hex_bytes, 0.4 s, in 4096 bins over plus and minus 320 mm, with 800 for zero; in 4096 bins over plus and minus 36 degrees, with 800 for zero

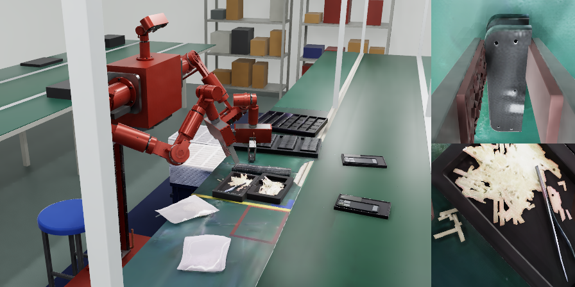R 64 714 1804, 37 91 16, 39 -1 -92, 74. L 164 821 2064, 1 97 25, -100 0 3, 19. Camera 841, 0 34 94, 100 0 0

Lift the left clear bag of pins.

8008008008008008003437FE7FF8038037FA7FBA45
